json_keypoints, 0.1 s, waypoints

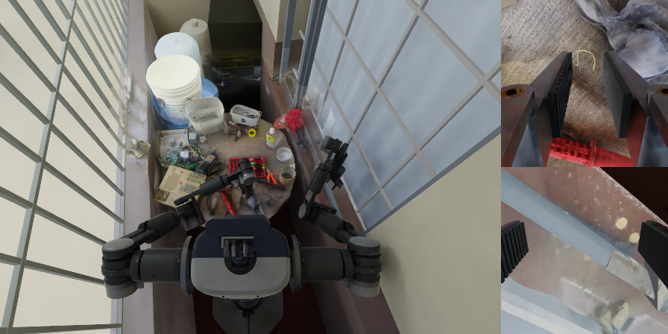R 462 -428 115, 2 -3 -100, 68 74 -1, 74. L 439 -1 45, 0 0 -100, -75 -66 0, 23. Camera -151 -33 1369, 50 0 -87, -1 -100 -1
{"right": {"points": [460.2, -424.1, 235.4, 430.4, -462.5, 116.0, 493.9, -393.1, 114.9]}, "left": {"points": [438.7, -0.4, 165.0, 422.5, -14.8, 45.0, 454.7, 13.3, 44.9]}}

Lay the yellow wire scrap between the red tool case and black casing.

{"right": {"points": [460.1, -424.5, 235.4, 430.3, -462.9, 116.0, 493.8, -393.4, 114.9]}, "left": {"points": [438.9, -0.8, 160.8, 421.6, -15.0, 40.8, 455.2, 14.6, 40.8]}}
